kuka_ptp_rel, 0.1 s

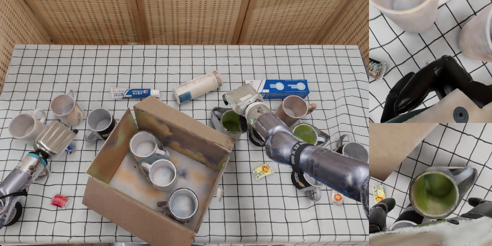R joints 80 -75 -1 -71 1 18 -54, 534 -168 131, -18 3 -98, 92 37 -15, 98, tips -5 72 139, -9 155 141, -22 76 95, -35 84 77, -53 81 72. L joints -40 -86 3 -52 81 47 22, 468 381 40, 14 21 -97, 84 -55 0, 48, tips -3 87 124, 11 130 140, 20 79 90, 36 82 80, 49 81 62. Camera 220 -11 864, 37 0 -93, 2 -100 1

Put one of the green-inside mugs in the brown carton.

R: PTP_REL {A1 -0.08, A2 0.17, A3 0.10, A4 -0.22, A5 -0.13, A6 0.09, A7 0.01}
L: PTP_REL {A1 0.10, A2 0.11, A3 -0.08, A4 -0.11, A5 -0.09, A6 0.10, A7 0.07}
L: GRIP(45.0)
